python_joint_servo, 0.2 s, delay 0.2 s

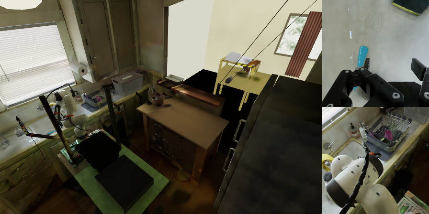R joints -18 31 20 -129 -40 165 -56, 554 65 95, 15 0 -99, -99 -5 -15, 74. Camera -1650 438 1621, 54 -62 -57, -75 -66 0
arm.servo_j([-0.315, 0.539, 0.349, -2.251, -0.705, 2.873, -0.986])
arm.gripper.move(0.074)

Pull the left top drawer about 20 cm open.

arm.servo_j([-0.981, 0.729, 0.947, -2.440, -0.562, 3.083, -1.547])
